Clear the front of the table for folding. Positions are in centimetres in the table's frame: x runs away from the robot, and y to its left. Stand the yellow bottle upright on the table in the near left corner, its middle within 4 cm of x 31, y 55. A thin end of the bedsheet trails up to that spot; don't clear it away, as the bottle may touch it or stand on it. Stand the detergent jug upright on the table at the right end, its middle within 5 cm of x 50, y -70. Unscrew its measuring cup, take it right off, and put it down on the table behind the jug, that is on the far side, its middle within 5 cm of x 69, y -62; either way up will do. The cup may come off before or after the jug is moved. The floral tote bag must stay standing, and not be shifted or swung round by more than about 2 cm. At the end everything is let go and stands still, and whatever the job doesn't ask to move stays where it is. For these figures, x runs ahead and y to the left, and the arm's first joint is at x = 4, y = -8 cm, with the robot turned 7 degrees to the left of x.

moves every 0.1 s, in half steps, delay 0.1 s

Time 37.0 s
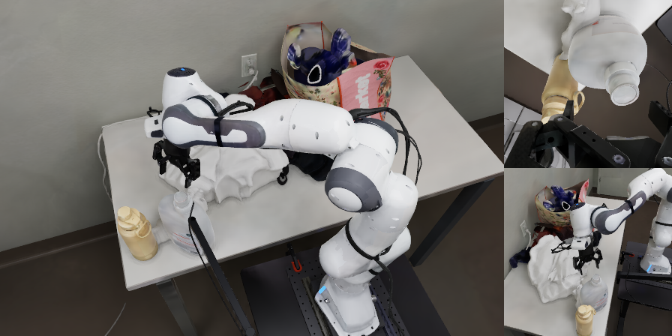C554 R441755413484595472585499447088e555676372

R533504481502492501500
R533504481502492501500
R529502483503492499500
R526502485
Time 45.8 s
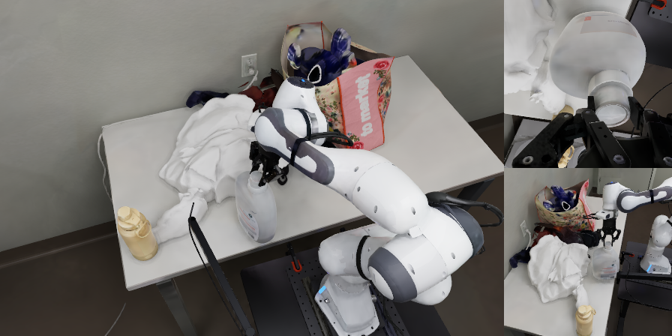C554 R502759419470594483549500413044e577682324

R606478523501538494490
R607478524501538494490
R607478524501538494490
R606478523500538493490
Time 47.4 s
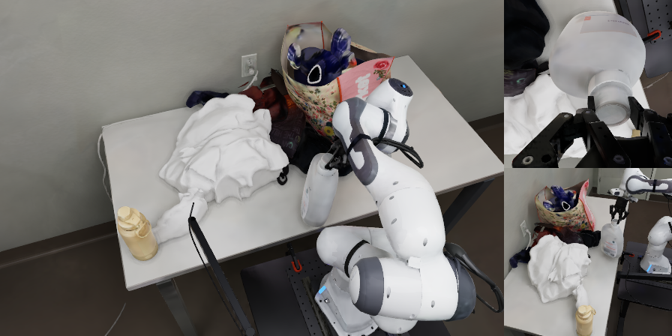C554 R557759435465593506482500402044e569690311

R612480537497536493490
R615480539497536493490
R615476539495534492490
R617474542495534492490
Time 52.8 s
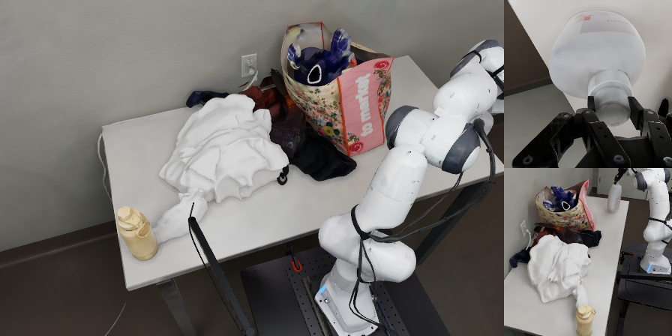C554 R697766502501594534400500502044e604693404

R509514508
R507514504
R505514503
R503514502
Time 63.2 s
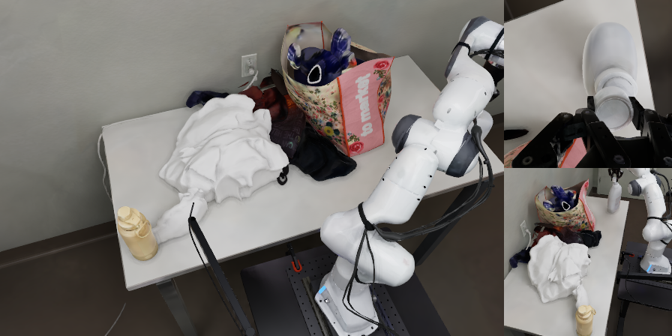C554 R693762508501600502502502400044e616714416

R438506577509484494490
R442506574509484494490
R447510573508484491490
R454522570509484489490
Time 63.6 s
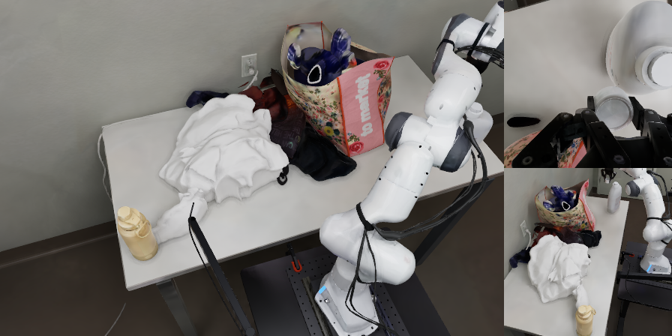C554 R684763519502600506509506401044e612714419

R458534571509482489490
R466552566506482490490
R472564560504482490490
R483576553502480489490
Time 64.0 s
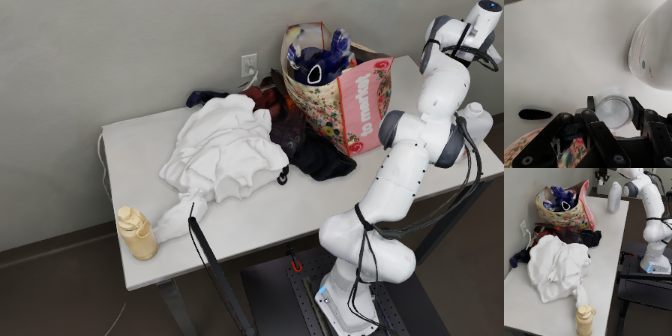C554 R676768530504599511516511402044e609715422

R493584550501480491490
R500590542501480491490
R504592538501480491490
R509592539501480491490
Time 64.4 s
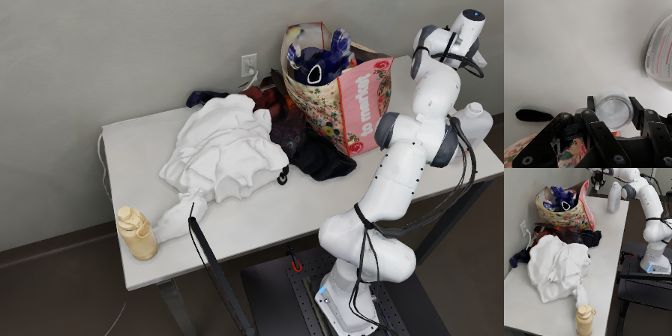C554 R673780537505599512522511403044e609720425

R507590538503480492490
R508590536504480490490e506552520
R510590537504480490490
R509592531502482489490
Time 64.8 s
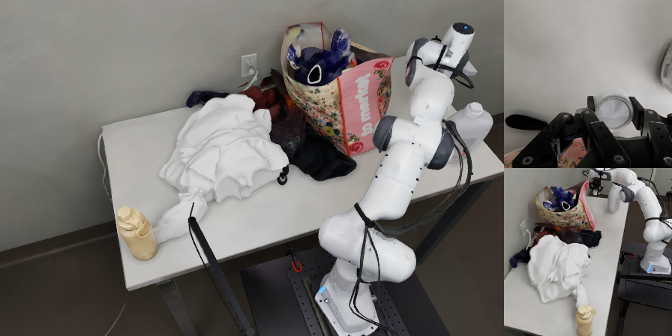C554 R673795541505599513529511405044e609726428

R508592529501484491490
R509592527501486491490
R510592522501490494490
R512594519501492494490
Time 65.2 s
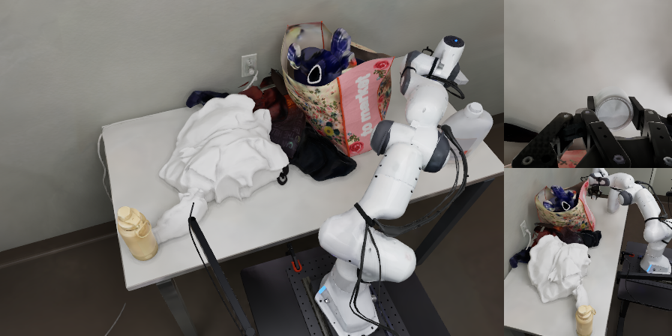C554 R672809544506599513533510406044e610733430

R511592516501492494490
R512566515501492494490
R510558514501492494490
R510548514501492494490
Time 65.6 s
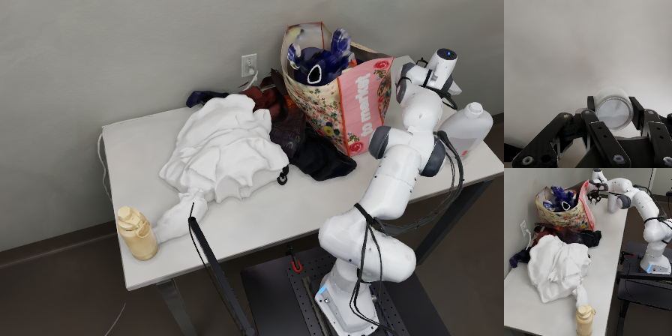C554 R672823544506599512533510406044e611741432

R511546512501492494490
R511538512503492495490
R511534512503492495490
R511528512503492495490
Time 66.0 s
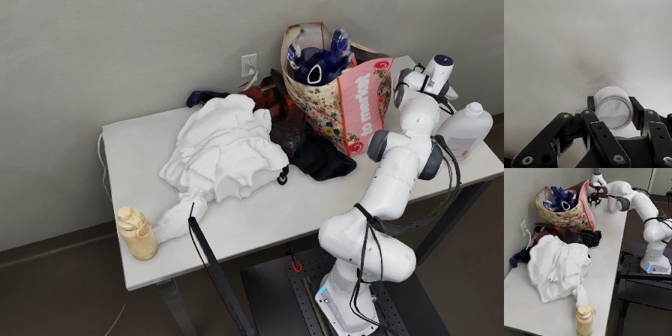C554 R672830544506599512534510406044e611746432

R513524510503492495490
R513522510503494495490
R511516509503494495490
R511514509503494495490
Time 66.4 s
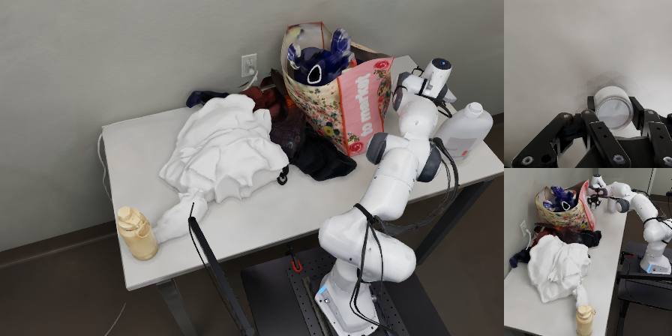C554 R672834545506599512534510406044e611749432

R512516507500494496490e503534499
R512516507500494496490e503538499
R510514506500494496490e503532499
R510510504502494497490e503522499
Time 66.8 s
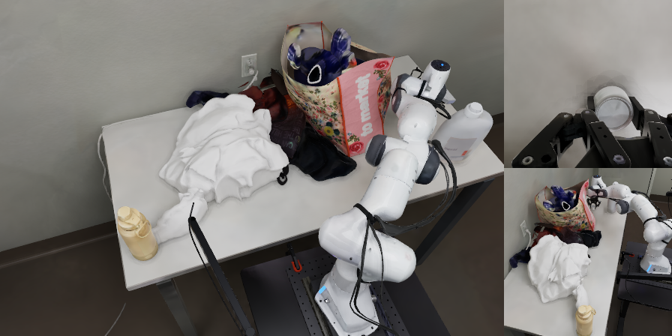C554 R672836546506599513534510407044e611752433

R509504501499494497490
R509502501e503508499
R509502501e503508499
R507502500e503504499
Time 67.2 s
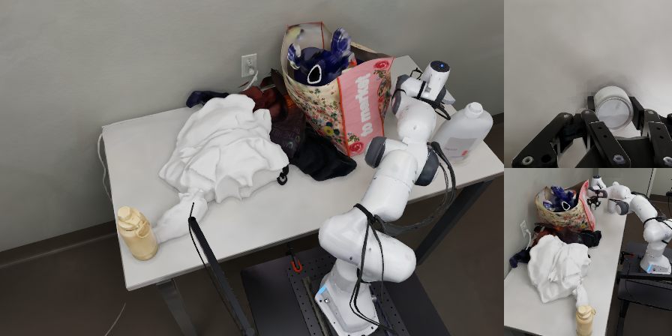C554 R673836546507599513535510407044e611754433

R506502499e501500498
R503502499e501494498
Re500492500
Re500488500
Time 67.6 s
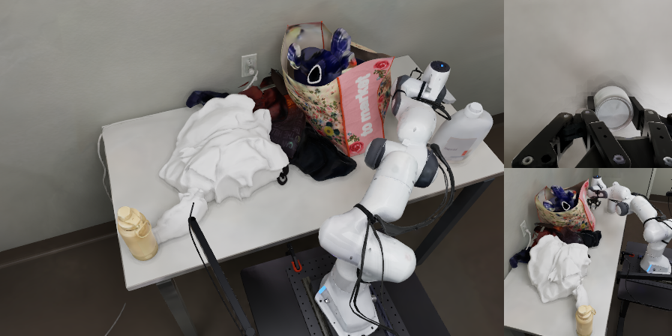C554 R673836546507599513537509407044e611756432

Re500484500
Re500482500
Re500480500
Re500480500
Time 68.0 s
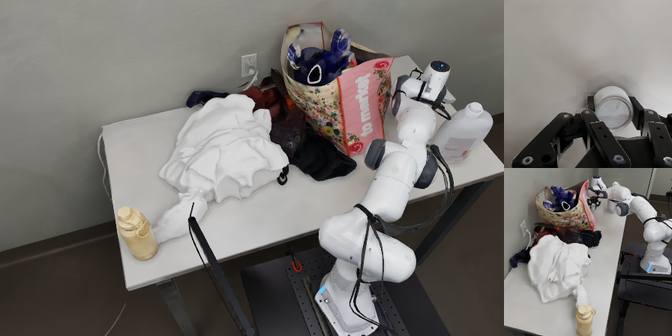C554 R674836546507599513537509408044e611757432

Re500480500
R500500500502502501533e500480500
R500500500502502501533e500478500
R500496500502502501533
R500492500502502501525
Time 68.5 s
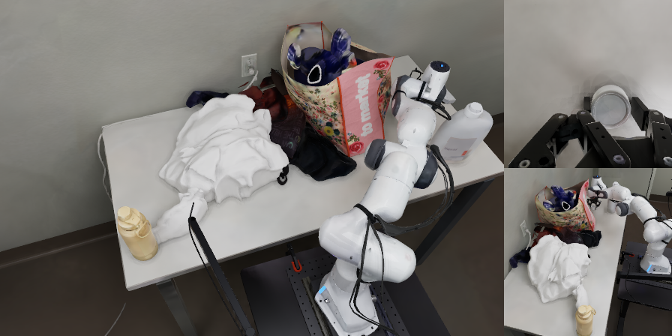C554 R674837546507599513537509408057e611757432

R499472502502502501516
R497452501502500501507
R497430498e499416497
R496414495
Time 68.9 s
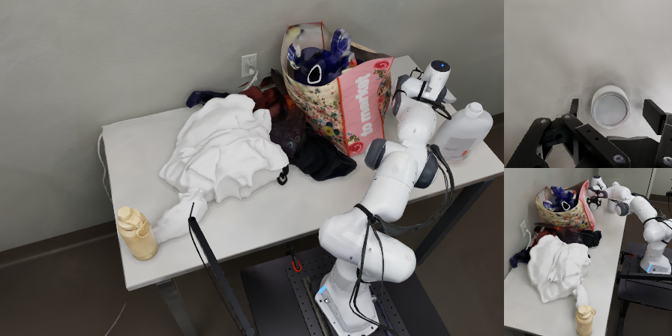C554 R674835546508599513537509408077e611756432

R493404493
R490404489
R487406483
R484410481
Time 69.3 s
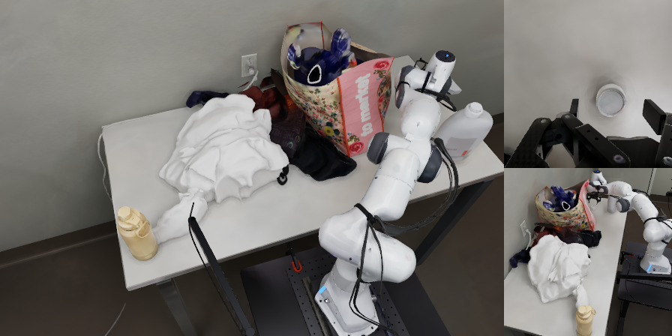C554 R675823547509598515537511408077e611748432

R484434481
R484458481
R486480482
R486492484
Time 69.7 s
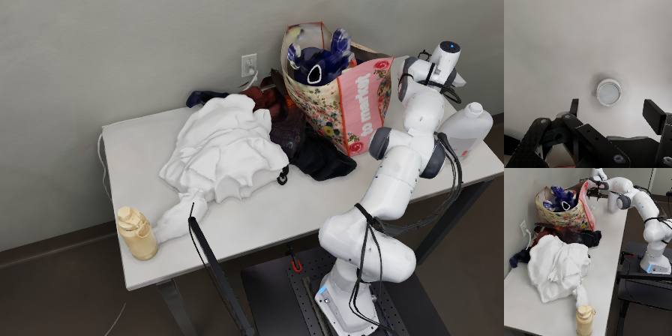C554 R674814547508599515537511408077e611742431

R488494485
R489490488
R490490489
R491494492
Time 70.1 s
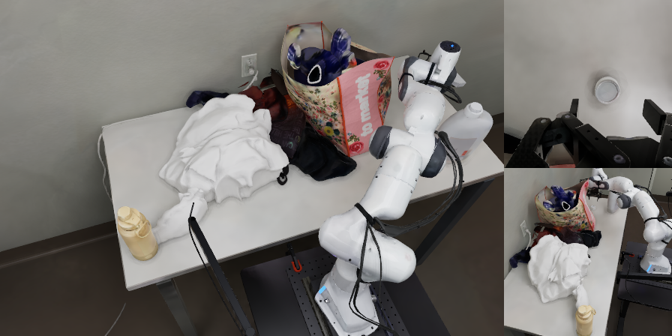C554 R674813546508599514537510408077e611740431

R493502493
R493508496
R497510498
R497506501
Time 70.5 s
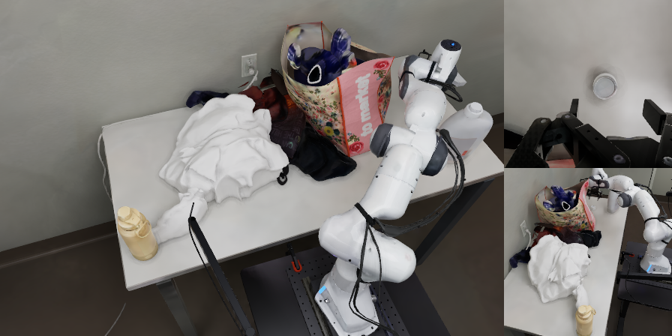C554 R673813545507599513537509408077e611737431

hold
R502498504
R502498504
R502498504
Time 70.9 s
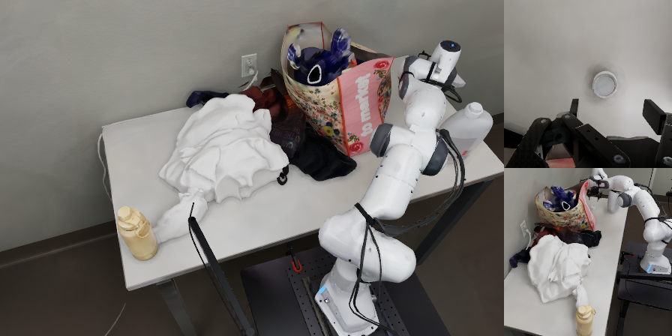C554 R673813544506599513537510408077e611737431

R504498505
R505498503
R505500503
R503500502
R505500503
R505500503
R503500502
R503500502
hold
hold
hold
R501504503
R501504503
R501504503
R501504503
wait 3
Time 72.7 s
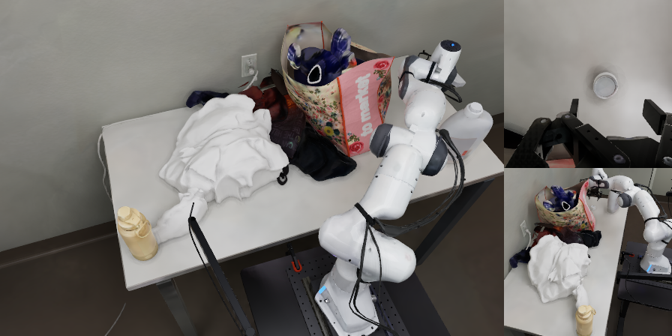C554 R673813545507599513537510408077e611738431

hold
hold
hold
hold
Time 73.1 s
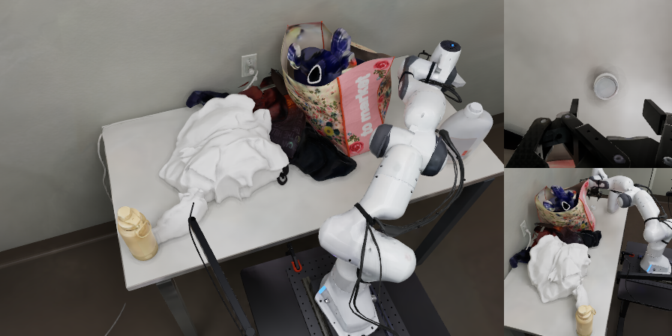C554 R673813545507599513537510408077e611738431

done
